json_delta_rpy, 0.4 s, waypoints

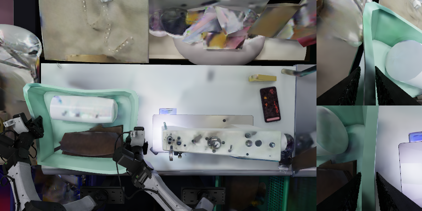R 293 87 64, 51 17 -84, -2 -98 -21, 36. L 363 513 71, 66 -2 -75, 23 -94 23, 34. Camera 462 -12 1098, -3 -1 -100, 1 -100 1

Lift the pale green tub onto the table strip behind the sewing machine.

{"right": {"position": {"x": 1.9, "y": 2.1, "z": 1.5}, "rotation": {"roll": 0.9, "pitch": -0.2, "yaw": -0.1}, "grip": 0.00}, "left": {"position": {"x": -1.3, "y": -3.0, "z": -5.4}, "rotation": {"roll": -0.3, "pitch": 0.6, "yaw": -0.1}, "grip": 0.00}}
